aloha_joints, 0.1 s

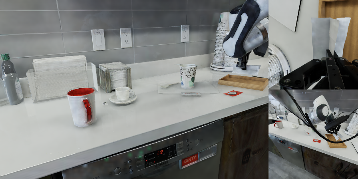R joints -16 42 -23 -87 -17 158 -36, 675 -495 79, 25 -57 -79, -28 73 -62, 3. Camera 49 390 283, 88 -37 -30, -40 -91 -5
[-0.272, 0.732, -0.396, -1.518, -0.296, 2.754, -0.631, 0.03]

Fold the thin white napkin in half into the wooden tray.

[-0.317, 0.864, -0.423, -1.359, -0.308, 2.820, -0.634, 0.00]
